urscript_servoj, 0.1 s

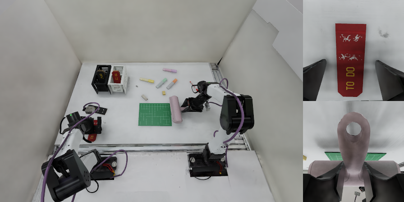R joints -1 103 65 -54 -20 88, 305 -216 55, -1 34 -94, -100 -2 1, 29. L joints 23 62 23 -20 14 24, 211 367 19, 55 -3 -83, -5 -100 0, 88. Camera -110 19 852, 52 -3 -85, -4 -100 0
servoj([-0.0211, 1.8029, 1.1431, -0.9388, -0.3475, 1.5408]) # right
rq_move(170) # right
servoj([0.3966, 1.0848, 0.3929, -0.3481, 0.2510, 0.4122]) # left
rq_move(2) # left

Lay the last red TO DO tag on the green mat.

rq_move(255) # right
servoj([0.3966, 1.0848, 0.3929, -0.3478, 0.2496, 0.4120]) # left
rq_move(1) # left
